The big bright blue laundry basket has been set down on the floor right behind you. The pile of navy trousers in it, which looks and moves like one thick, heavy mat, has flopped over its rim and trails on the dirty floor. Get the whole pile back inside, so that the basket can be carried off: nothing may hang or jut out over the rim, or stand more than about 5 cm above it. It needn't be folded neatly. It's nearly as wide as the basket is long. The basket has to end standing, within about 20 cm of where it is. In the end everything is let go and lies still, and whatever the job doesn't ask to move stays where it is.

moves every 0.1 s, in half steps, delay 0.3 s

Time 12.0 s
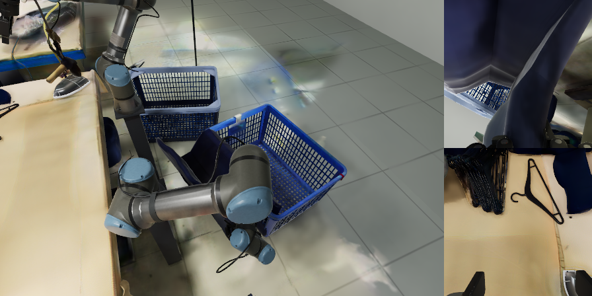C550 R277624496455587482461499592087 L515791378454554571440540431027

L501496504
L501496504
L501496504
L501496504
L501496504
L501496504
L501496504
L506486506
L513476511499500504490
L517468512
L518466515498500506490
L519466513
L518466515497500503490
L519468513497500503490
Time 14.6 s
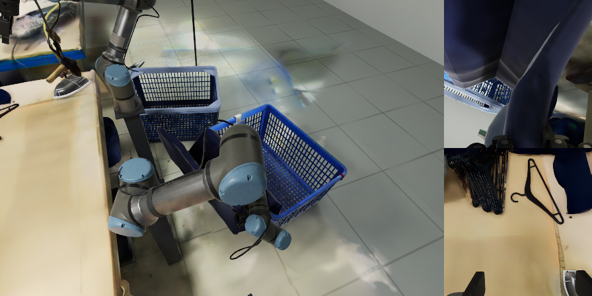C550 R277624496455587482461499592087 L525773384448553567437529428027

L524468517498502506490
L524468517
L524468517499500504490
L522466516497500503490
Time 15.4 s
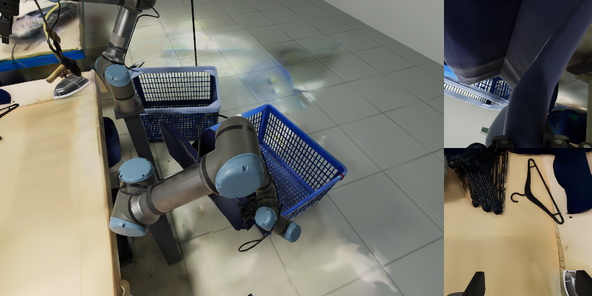C550 R277624496455587482461499592087 L531764387445553565435522427027

L524470517499500504490
L525468519
L525470519499500504490
L525470519497500503490
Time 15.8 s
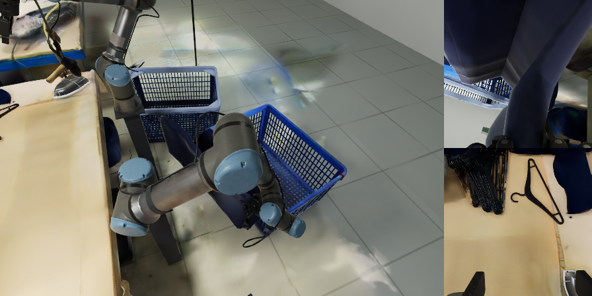C550 R277624496455587482461499592087 L534760389444552564435519427027

L523472519
L524472517497500503490
L523474519
L527472520498500506490
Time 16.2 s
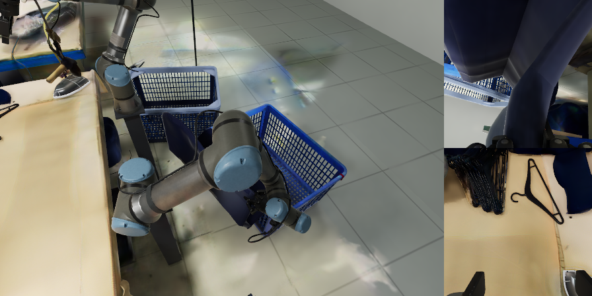C550 R277624496455587482461499592087 L538756392442552563434516426027

L525474519
L527472520498502506490
L523476519497500503490
L527474520496500505490
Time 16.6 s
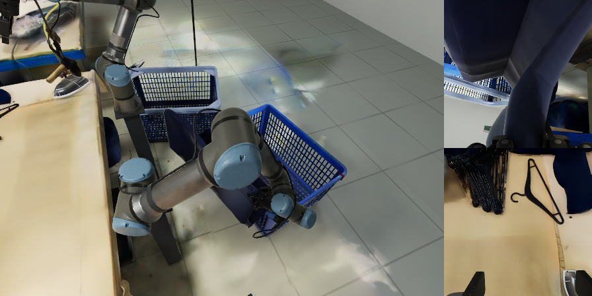C550 R277624496455587482461499592087 L542752394440551562434513426026

L523476519
L525476519497500503490
L525478519
L529476520497500503490
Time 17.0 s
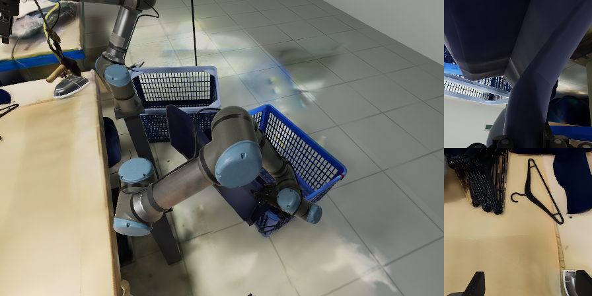C550 R277624496455587482461499592087 L545748396439550561434509426026

L527478520499500504490
L527478520498502506490
L525480521498502506490
L525480521496500505490
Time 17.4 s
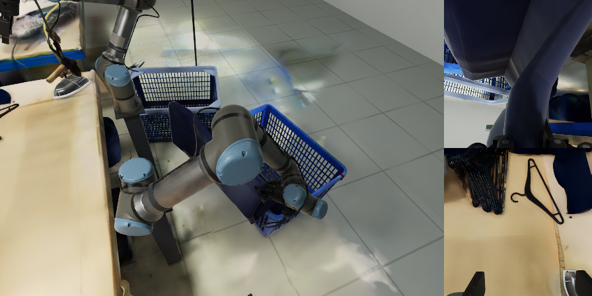C550 R277624496455587482461499592087 L550745399438551560433506426025

L523482520
L521484518497500503490
L521484518497500503490
L525482521496500505490
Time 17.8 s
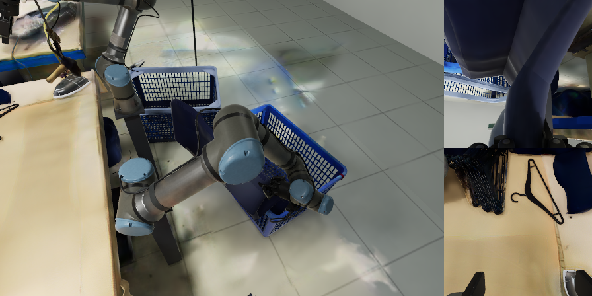C550 R277624496455587482461499592087 L554742402437550559433503426024

L526482522
L525482521496500505490
L525482521
L525482521496500505490
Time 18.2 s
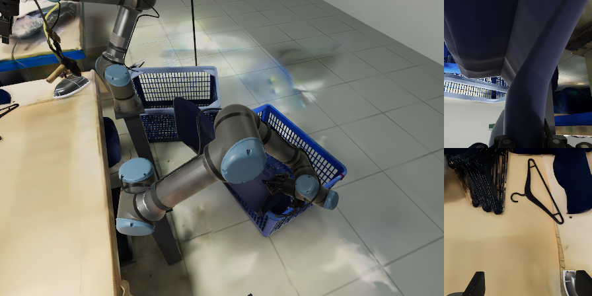C550 R277624496455587482461499592087 L558739404435550558433500426023

L523484520
L523486520496500505490
L523484520
L525484521496500505490
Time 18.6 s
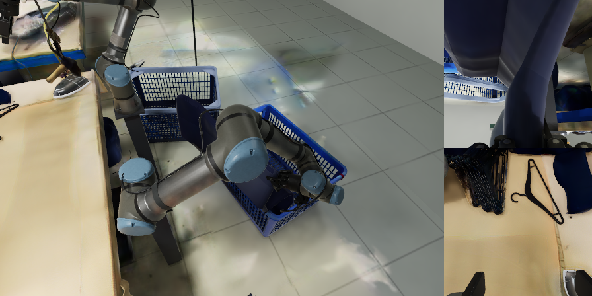C550 R277624496455587482461499592087 L563736407434549557433496426023

L525482521496500505490
L523482520496500505490
L521482518496500505490
L523482519497500503490
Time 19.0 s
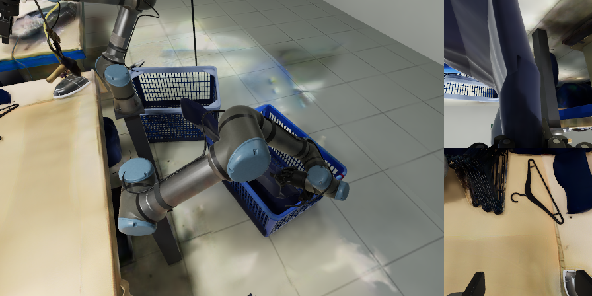C550 R277624496455587482461499592087 L567734410433549556433494426025

L523484519496500505490
L519484517
L518486515497498503490
L516486514
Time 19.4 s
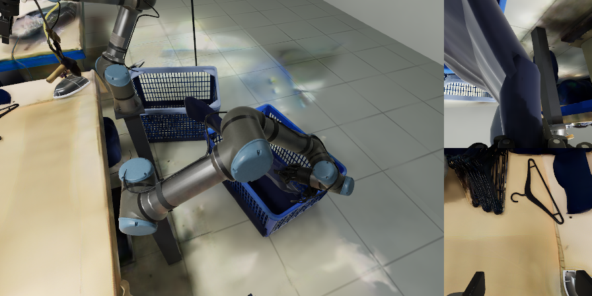C550 R277624496455587482461499592087 L571731413432549555433490426024

L515488511497500503490
L513490511
L513490511
L511490512497500501490
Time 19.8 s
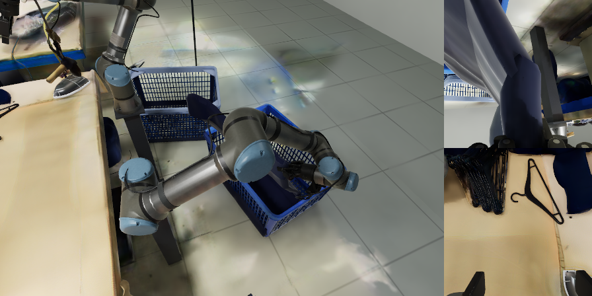C550 R277624496455587482461499592087 L575729415431549554434488426024

L509490511
L508490509
L508492507
L508492507
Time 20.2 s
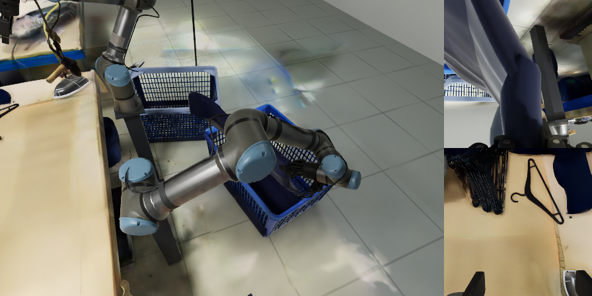C550 R277624496455587482461499592087 L577728416431549553433486427024

L508492509499500502490
L506492508
L504492508
L504494506497500501490
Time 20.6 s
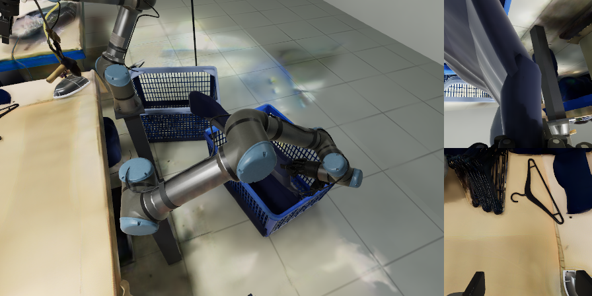C550 R277624496455587482461499592087 L578727417431549553434486427024

L504492506
L504494506
L502494505
L504494506
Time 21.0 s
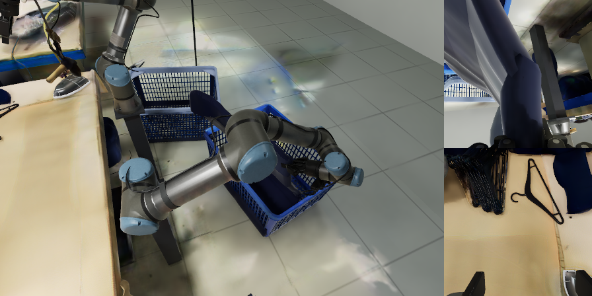C550 R277624496455587482461499592087 L579727418430549553434484427024

L504492506
L504492506
L504494508
L504494508
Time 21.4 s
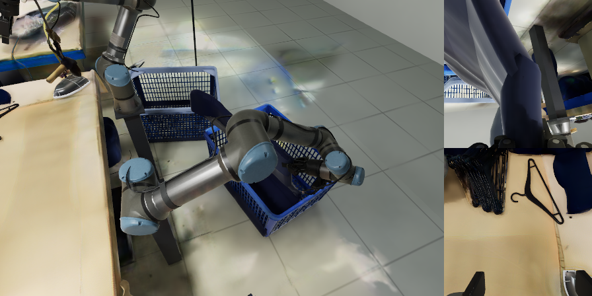C550 R277624496455587482461499592087 L580726418430549553434484427023

L504494508499500502490
L504492506
L502494505
L501496504
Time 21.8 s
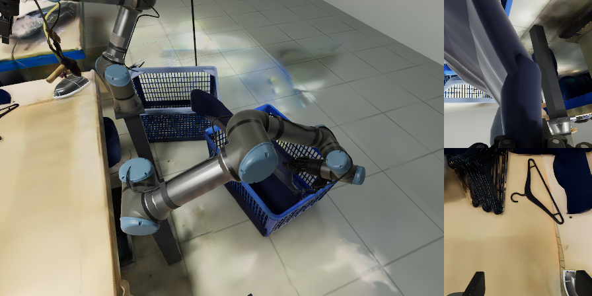C550 R277624496455587482461499592087 L580726419430549553434484427023

L499496504
L499496504
L499496504
L499496502
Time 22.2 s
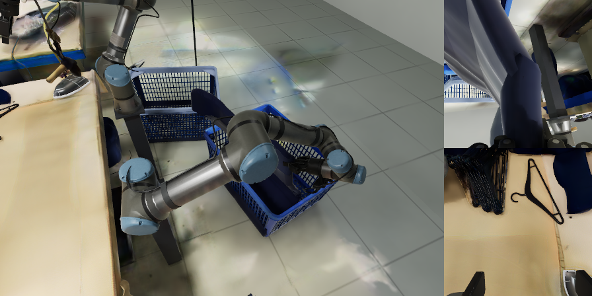C550 R277624496455587482461499592087 L581726419430548552434483427023

L499496502
L499496502
L499496502
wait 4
L503504503499498497490
L514526509496496492490
L532558517491492484490
L550594526485488476490
L569618534481486468490
L583636541479488463490
L597646550479490457490
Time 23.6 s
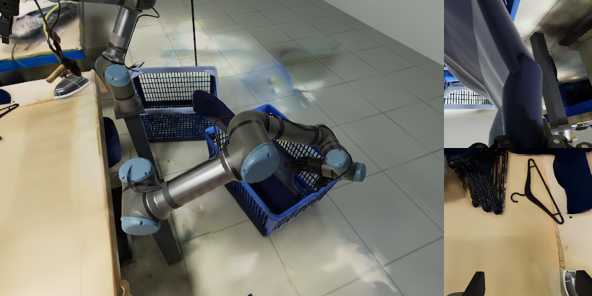C550 R277624496455587482461499592087 L585734422432556547436485425025

L607648558478494452490
L615642565478496448490
L618632570479500449490
L500500500500500500490
